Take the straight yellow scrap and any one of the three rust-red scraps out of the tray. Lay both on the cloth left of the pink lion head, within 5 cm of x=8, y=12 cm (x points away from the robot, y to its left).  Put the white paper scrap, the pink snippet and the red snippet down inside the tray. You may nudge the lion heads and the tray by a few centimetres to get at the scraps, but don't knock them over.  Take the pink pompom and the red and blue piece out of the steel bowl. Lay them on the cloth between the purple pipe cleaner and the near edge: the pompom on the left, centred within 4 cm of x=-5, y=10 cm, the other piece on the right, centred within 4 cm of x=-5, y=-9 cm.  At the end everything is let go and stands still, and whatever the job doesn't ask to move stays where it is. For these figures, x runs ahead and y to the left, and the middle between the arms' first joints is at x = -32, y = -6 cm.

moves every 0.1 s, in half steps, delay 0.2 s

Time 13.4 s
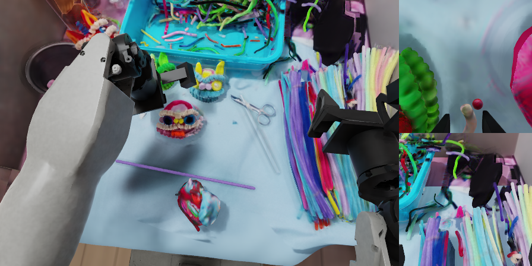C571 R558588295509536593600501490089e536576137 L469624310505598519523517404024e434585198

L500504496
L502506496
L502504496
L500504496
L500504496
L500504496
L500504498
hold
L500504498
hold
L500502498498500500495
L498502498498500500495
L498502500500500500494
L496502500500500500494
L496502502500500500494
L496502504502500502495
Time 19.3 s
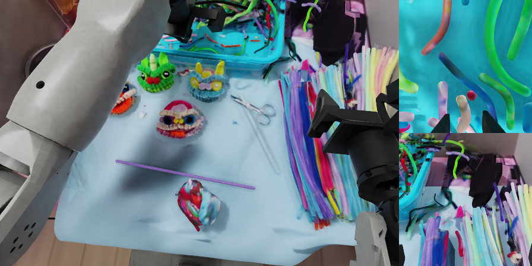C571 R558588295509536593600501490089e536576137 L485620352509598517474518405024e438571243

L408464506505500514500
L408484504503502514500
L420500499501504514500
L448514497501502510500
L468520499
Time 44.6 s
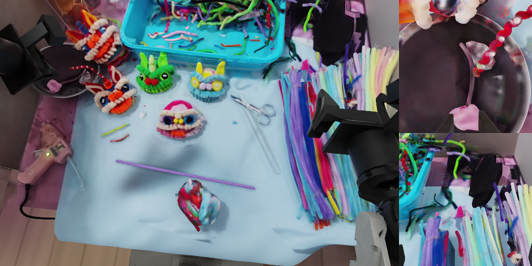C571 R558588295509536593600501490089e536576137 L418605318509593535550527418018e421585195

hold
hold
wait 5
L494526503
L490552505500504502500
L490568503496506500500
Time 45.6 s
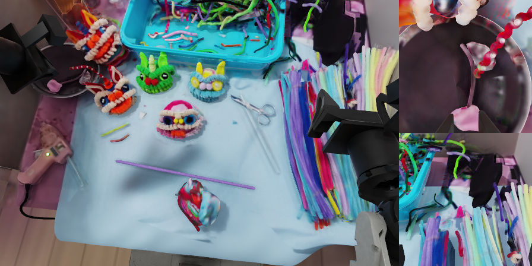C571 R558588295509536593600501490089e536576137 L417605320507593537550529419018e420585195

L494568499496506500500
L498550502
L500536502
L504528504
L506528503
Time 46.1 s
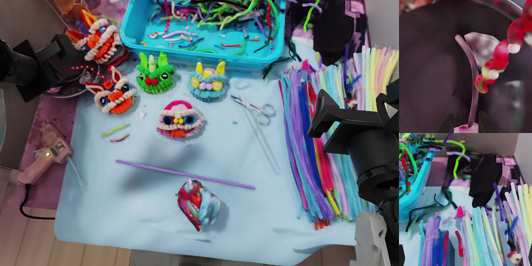C571 R558588295509536593600501490089e536576137 L414618321507593536547529417018e420585195

L504526502
L506514495
L505512494
L505512494
L503512494
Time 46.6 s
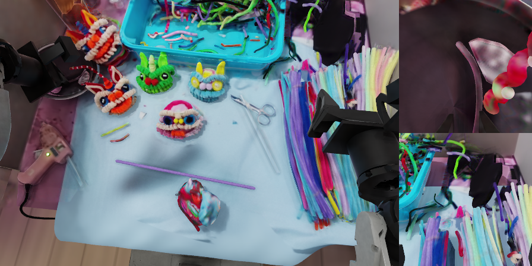C571 R558588295509536593600501490089e536576137 L414620322507593537547530417018e421585195

L503512494
L503512494
L503512494
L503502494
L503494494
L505496492
L505498490
L503508494
L504516496
L504512498
L504510498
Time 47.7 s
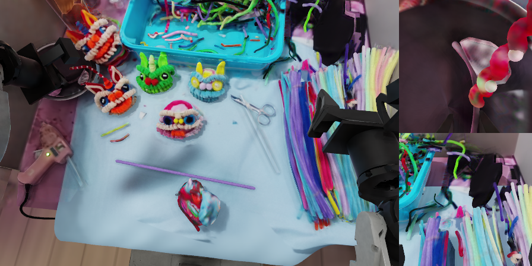C571 R558588295509536593600501490089e536576137 L414620321507593536547529417018e421585194

L504510496
L504510496
L504510496
L504510496
L504510496
L504510496
L508510497498500498495
L512510497498500498495
L510508497498500500492
L506508497498500500494
L504506498498500500495
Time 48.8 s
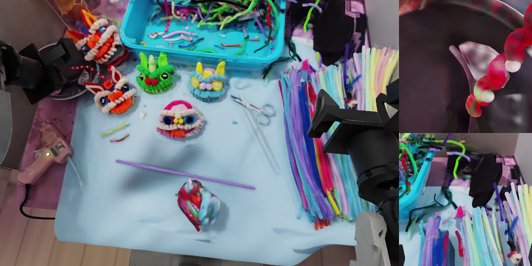C571 R558588295509536593600501490089e536576137 L415621321508593536547529417008e421585194

L504506498
L502506496
L502506496
L504506496
L502504496
L502504496
L502478498502500500500
L500452498506500499500
L498438502510500499500
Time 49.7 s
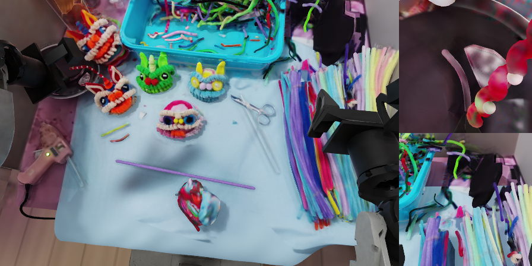C571 R558588295509536593600501490089e536576137 L415620321507593536548528417000e422585194

L497434510512500499500
L495458510508500499500
L495476508
L497486506
L499486508
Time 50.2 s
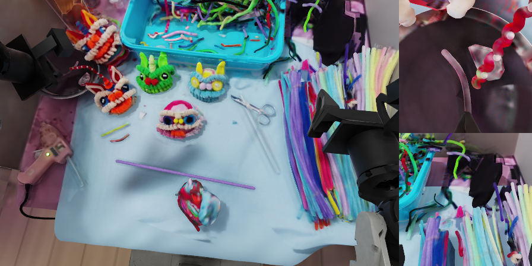C571 R558588295509536593600501490089e536576137 L416612320508592539548530418000e421585193

L499486508
L497486508
L497490506
L498492504
L498494504
L500496502
hold
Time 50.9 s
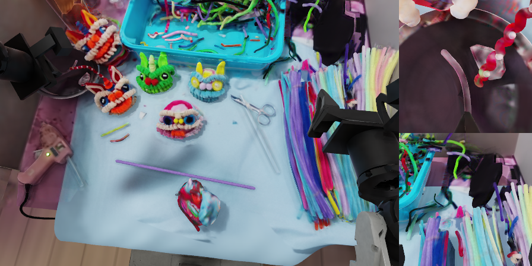C571 R558588295509536593600501490089e536576137 L416611320509591539548531418000e421585193

hold
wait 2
L502466496506500499500
L503430494510500499500
L523422462512504499500
L542440430512508501500
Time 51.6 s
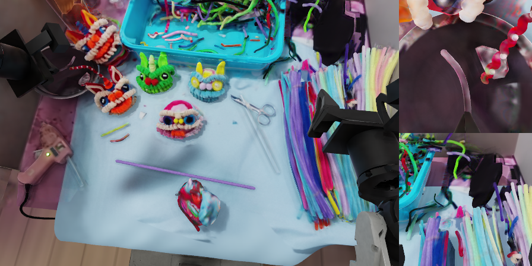C571 R558588295509536593600501490089e536576137 L416604320509590543548534419000e421585190

L559490396504510500500
L570532381496512498500
L570546379494514499500
L564540380496514500500
L560536378494508501500
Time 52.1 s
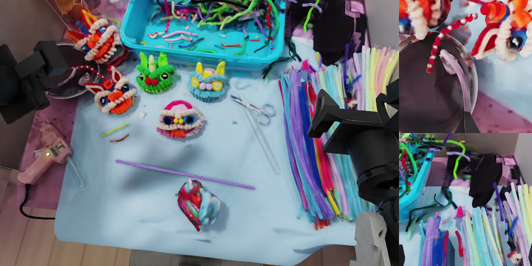C571 R558588295509536593600501490089e536576137 L429599299513588546540538417000e423583171

L561538372490504501500e519460376
L559542368486502499500
L555542367486500499500
L548548379486498501500
L548554387486498501500e502446407
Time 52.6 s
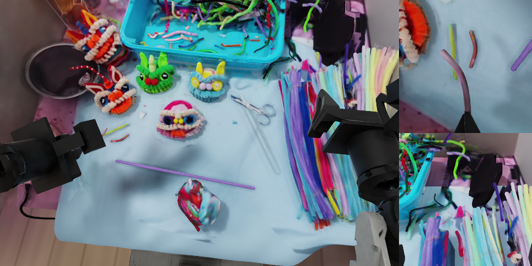C571 R558588295509536593600501490089e536576137 L443607272515590541536533413000e427574144

L537560420488498499500e491462441
L520564452490500501500
L505554484
L503542494
L506524497e486502503
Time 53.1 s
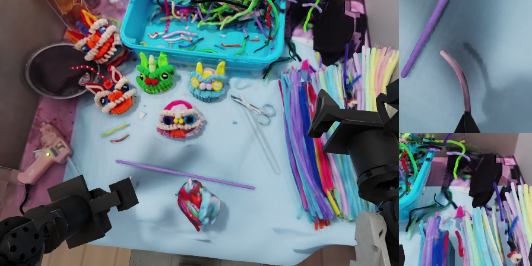C571 R558588295509536593600501490089e536576137 L451620255514593533537526411000e428566130

L504510498e484502503
hold
hold
hold
hold
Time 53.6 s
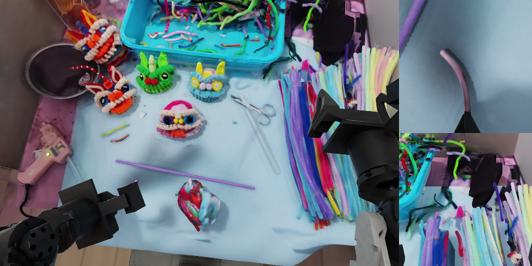C571 R558588295509536593600501490089e536576137 L452623255515593533536526410000e427566130

L500500500500500500533
L500500500500500500533
L500500500500500500522
hold
hold
hold
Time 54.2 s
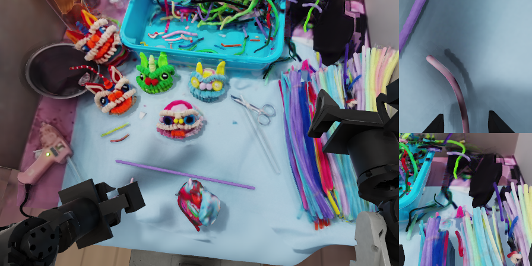C571 R558588295509536593600501490089e536576137 L452623255515593533536526410033e427567131

hold
L505468508498502500500
L507436515496504502500
L514432569499500506500
L520450613497496510500
L522470641495498510500e529580668
L526472660495500508500e537576690
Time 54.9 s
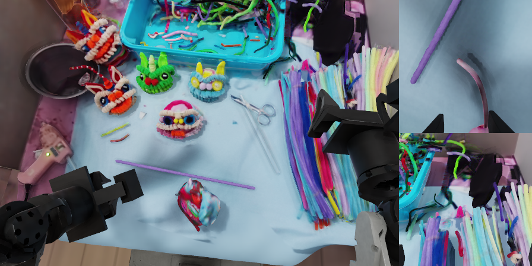C571 R558588295509536593600501490089e536576137 L453614261511595529535524410033e426572140

L527474670496508500500e529566696
L530474678497518492500e518556703
L529480672497522488500e507544694
L528486662497524486500e500532681
L522498633497522488500e495520647
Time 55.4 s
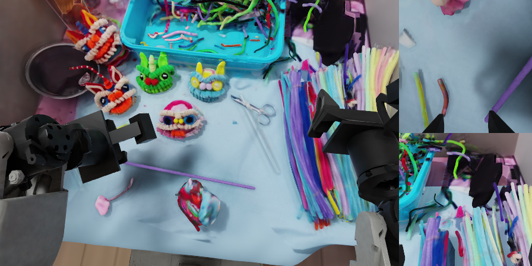C571 R558588295509536593600501490089e536576137 L457612284512596526531521407033e428582166

L519508601497520490500e490512615
L509506561498512496500e492506569
L498502522
L500502496
L503506490
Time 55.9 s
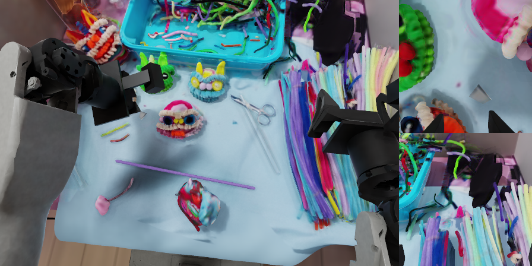C571 R558588295509536593600501490089e536576137 L460612303520595524522520404033e428585186

L503504494
L502502496
L502502496
hold
hold
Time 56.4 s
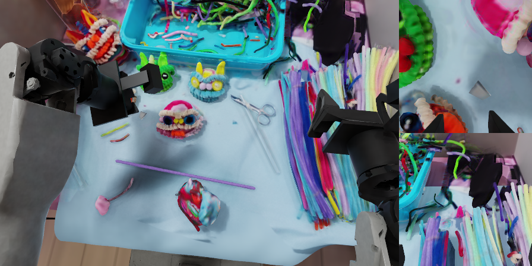C571 R558588295509536593600501490089e536576137 L460612302520595523522519404033e428585187

L502516496488502501508
L503530494476502502508
L504534502478500502500
L501526510486498503500
L501528506492498501500e476498522
L502530504e471498513
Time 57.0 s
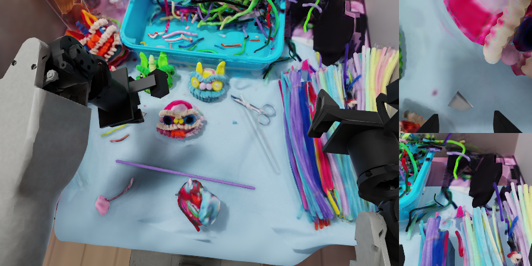C571 R558588295509536593600501490089e536576137 L461619300520598508520504402040e427585191

L492528503
L490526505
L498516502
L498506500e490500503
Le488500503
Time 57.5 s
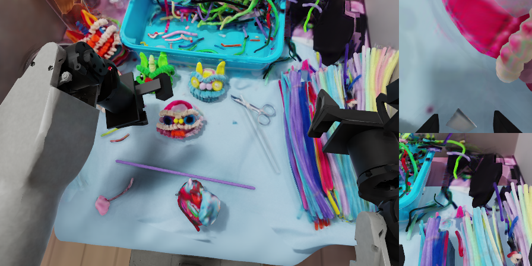C571 R558588295509536593600501490089e536576137 L462625300520598507521502402040e424585193

L498504502
L498504502
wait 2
L494498503
L488494503
L490500501
L494504503e470496507
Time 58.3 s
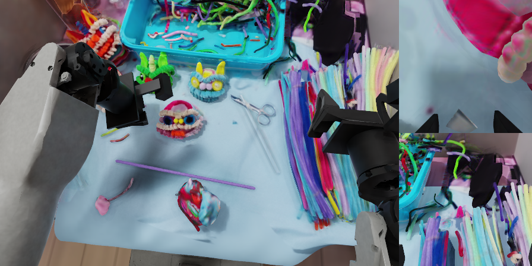C571 R558588295509536593600501490089e536576137 L462625300520598506521502402040e423585193

L496504500e473498508
L490504503
L492502501
L494502501
L494504501
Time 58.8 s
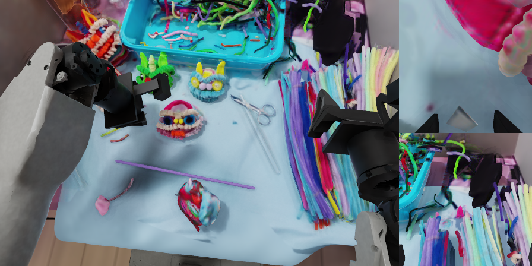C571 R558588295509536593600501490089e536576137 L462625300521598506520502402040e419585194

L494504501
L496502500
L496502500
L494502501500500502495
L492500501500500502495
L494500501500500502495
L496500500500500500495e486498503
L496500500500500500495e486498503
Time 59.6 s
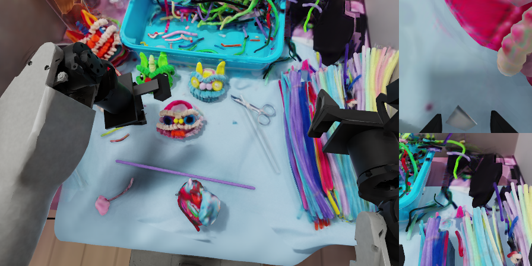C571 R558588295509536593600501490089e536576137 L461625300520598506520502402035e419585194

L494500503500500500495
L496500500500500500495
L500500498500500500495
L502500498500500500495
L500500498500500500495
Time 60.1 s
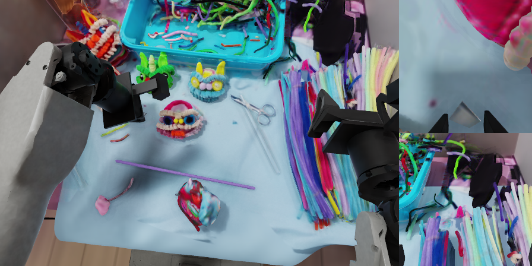C571 R558588295509536593600501490089e536576137 L461625301520598507521503402024e418584194

L500500498498500500495
L500500498500500500495
L500500498500500500495
L500500500500500500508
hold
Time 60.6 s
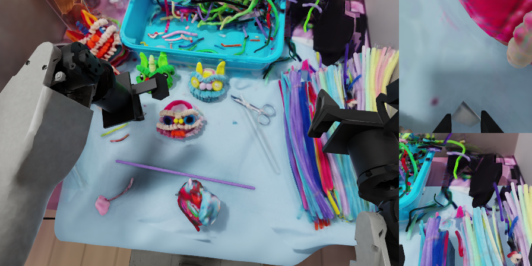C571 R558588295509536593600501490089e536576137 L460625301520598507521503402022e418584195

L513468507502506502500
L523438516504510504500
L549418550514512503500
L562408587524510504500
L571418602524510502500e524490596
